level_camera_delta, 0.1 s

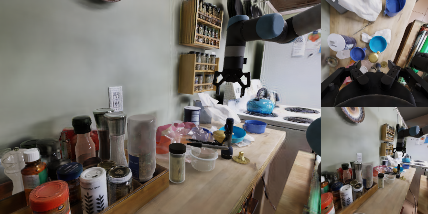R 295 94 732, -2 100 1, 87 2 -49, 85. Camera 320, 0 20 98, 100 -1 0

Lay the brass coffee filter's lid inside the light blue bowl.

R487543495499525500500
